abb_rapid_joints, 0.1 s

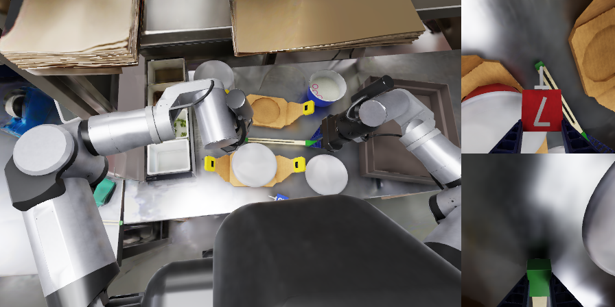R joints -39 -69 34 -90 -88 73 30, 382 -291 62, 5 24 -97, -99 17 -1, 20. L joints -93 45 -73 -103 82 69 -45, 389 -35 179, 22 -25 -94, 75 -57 32, 37. Camera 136 33 819, 30 -3 -95, -11 -99 0
T_ROB_R: MoveAbsJ [-39.0,-69.0,34.5,-89.8,-88.1,73.3,30.3], vmax, fine, tool0;
T_ROB_R: g_MoveTo 19.6;
T_ROB_L: MoveAbsJ [-93.2,44.5,-72.7,-102.9,82.5,68.9,-44.8], vmax, fine, tool0;
T_ROB_L: g_MoveTo 37.1;

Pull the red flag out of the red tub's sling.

T_ROB_R: MoveAbsJ [-38.8,-68.7,34.7,-89.3,-87.9,73.1,30.1], vmax, fine, tool0;
T_ROB_R: g_MoveTo 0.0;
T_ROB_L: MoveAbsJ [-95.8,41.0,-79.6,-100.8,73.1,71.9,-39.8], vmax, fine, tool0;
T_ROB_L: g_MoveTo 23.7;
